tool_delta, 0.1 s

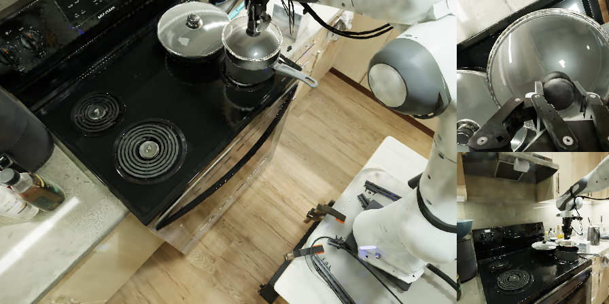R 79 685 724, -3 100 1, 38 2 -93, 41. Camera 866, 0 91 41, 100 0 0

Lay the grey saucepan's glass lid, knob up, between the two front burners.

R503502491499503500460
